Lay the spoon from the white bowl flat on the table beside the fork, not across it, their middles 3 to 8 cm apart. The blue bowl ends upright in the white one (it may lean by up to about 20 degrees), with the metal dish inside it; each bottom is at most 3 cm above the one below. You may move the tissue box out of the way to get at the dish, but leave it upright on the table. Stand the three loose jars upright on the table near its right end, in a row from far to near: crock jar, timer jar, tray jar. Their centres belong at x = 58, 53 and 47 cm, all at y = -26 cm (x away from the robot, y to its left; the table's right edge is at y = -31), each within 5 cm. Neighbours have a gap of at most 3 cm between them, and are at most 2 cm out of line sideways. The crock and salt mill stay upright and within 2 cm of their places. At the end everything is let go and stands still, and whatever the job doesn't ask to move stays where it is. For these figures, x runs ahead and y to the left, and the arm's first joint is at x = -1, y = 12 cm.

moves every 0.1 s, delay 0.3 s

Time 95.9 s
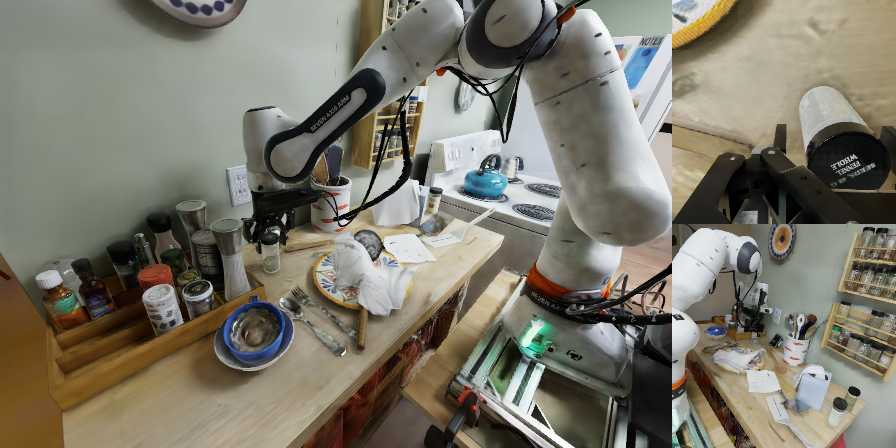C528 R459604404499600500424499435068e565484387

R500499500500499499460
R500499500500499499460
R500499500500500499460
R500499500500500499460
R500499501500500499460
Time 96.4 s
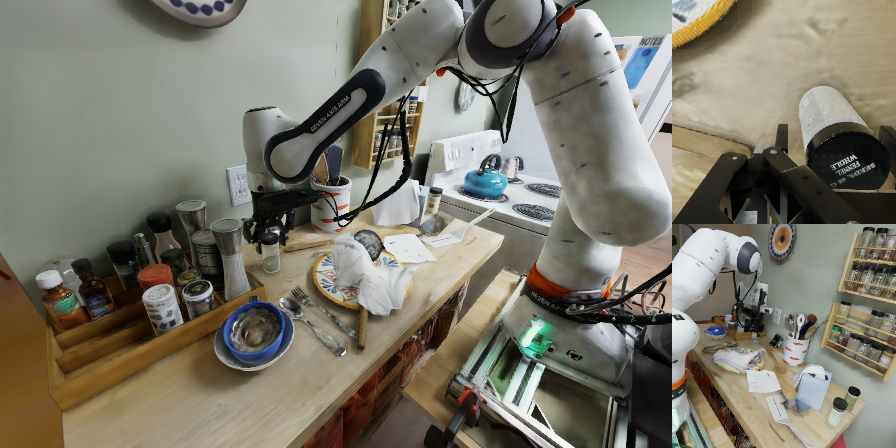C528 R459604404499600500424500435057e565484387

R500499501500500499460
R500499501500500499460
R500499501500500499460
hold
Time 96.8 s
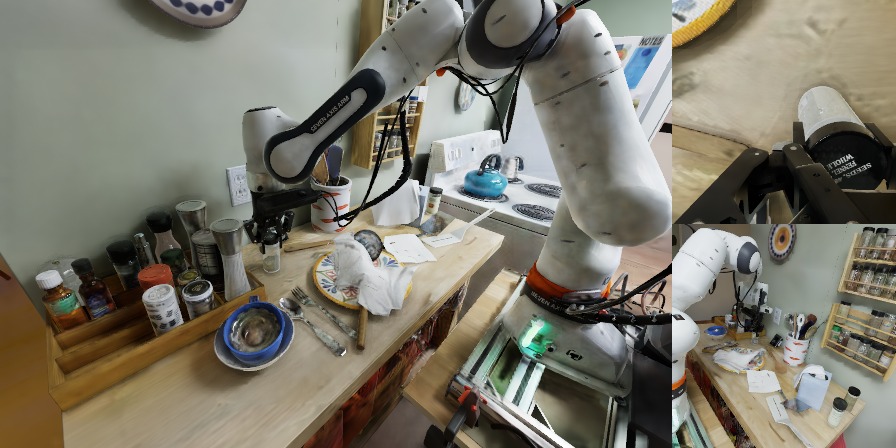C528 R459604404499600500424500435046e565484387

hold
hold
hold
hold
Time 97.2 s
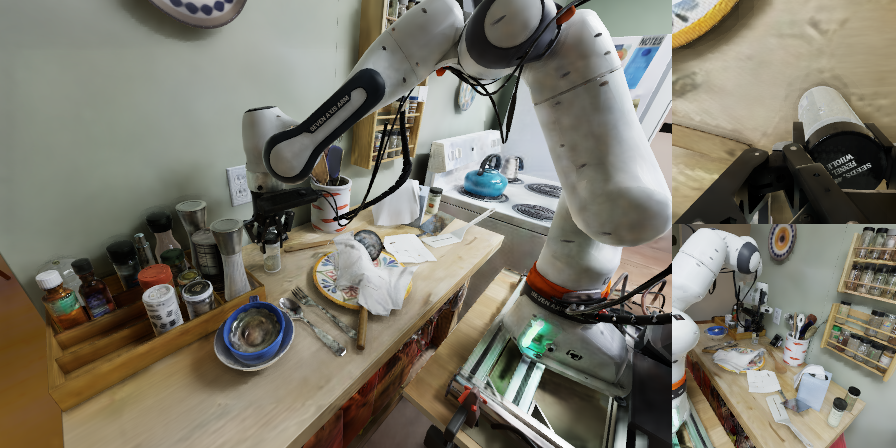C528 R460603404500600500424500435046e565484387

hold
hold
hold
R503489501
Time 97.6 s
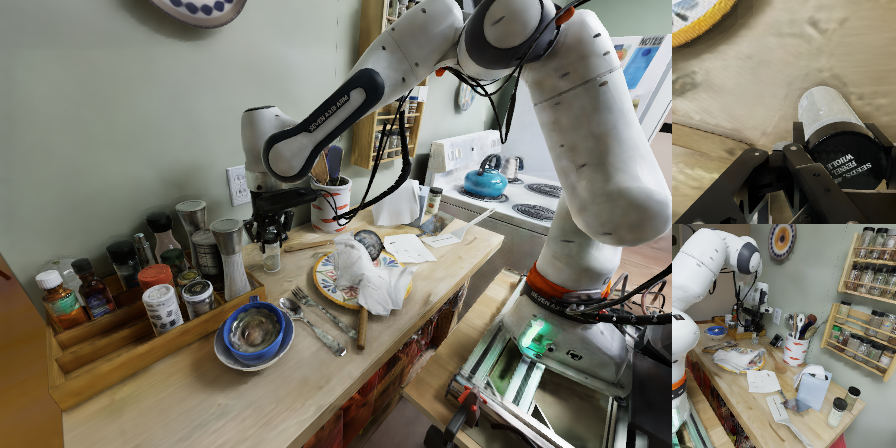C528 R459603405500600500424500435046e565484386

R505479502
R517463509
R529449515
R544438524
R558432528
R568435530498500501490
R574439531
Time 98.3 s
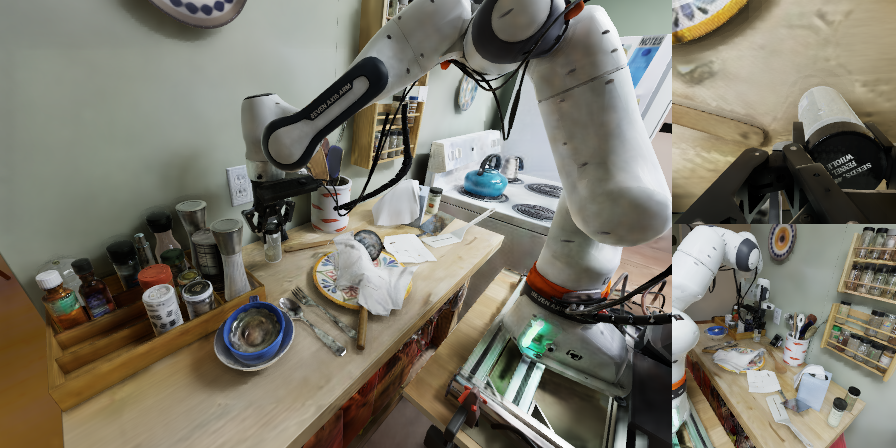C528 R461595408501600502423502436046e568481386

R578447532
R579453533
R580461536499500501490
R580466538
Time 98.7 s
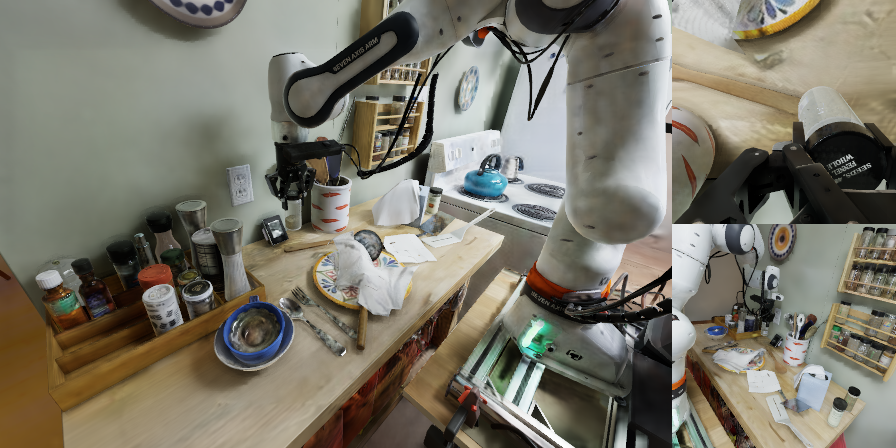C528 R477574423501600501422501437046e583470382

R580472540
R579476540
R578480541498500502490
R576481541
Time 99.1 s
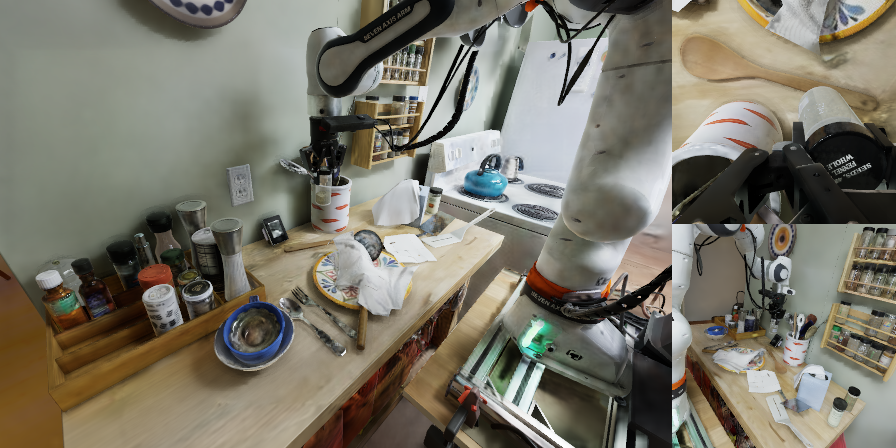C528 R496563436501600502422502438046e594463377

R574483542
R572483543498499503490
R570484543498499503490
R568485544499499503490
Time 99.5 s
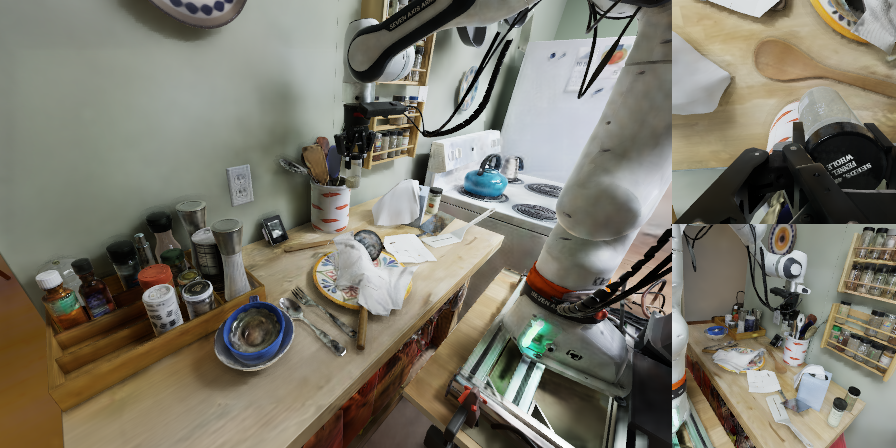C528 R520556455502600502421503439046e603461374

R566486546499500503490
R564485548499500503490
R562486551499499503490
R560488554499499503490
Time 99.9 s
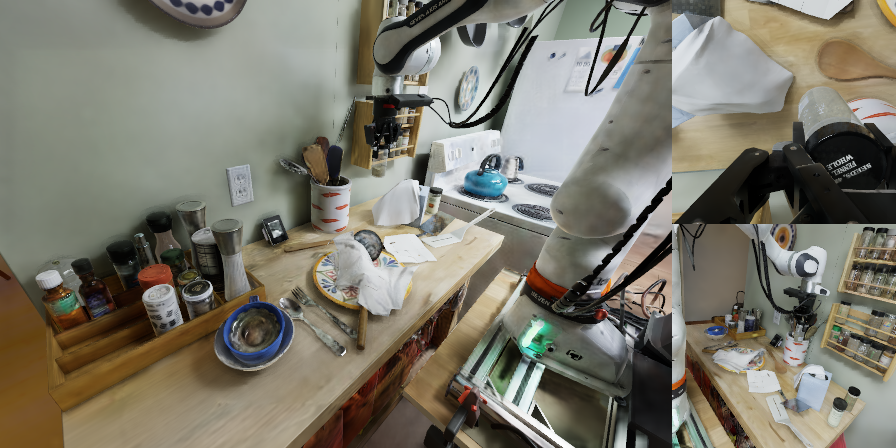C528 R539552469502600501420503440046e608460374

R558497557498499502490
R556505560498499502490
R552517561498499502490
R549526561498499503490
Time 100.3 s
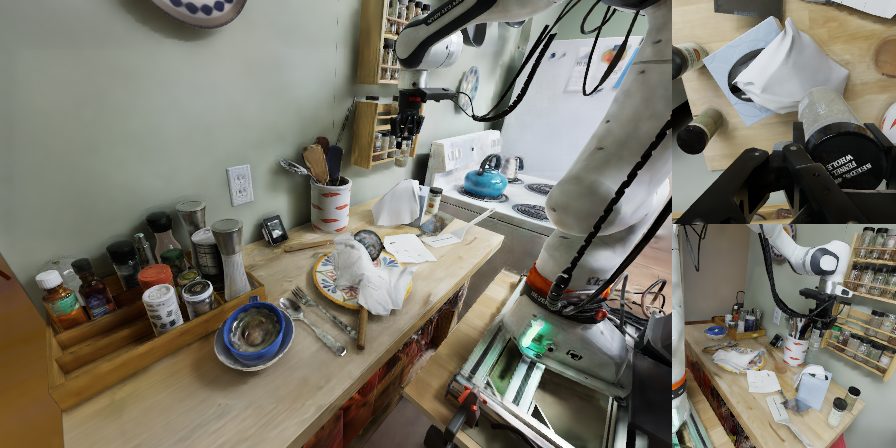C528 R563547487502600502419503442046e610461378

R544536558499499503490
R540543557499499503490
R534549555501499503490
R529552552501499504490
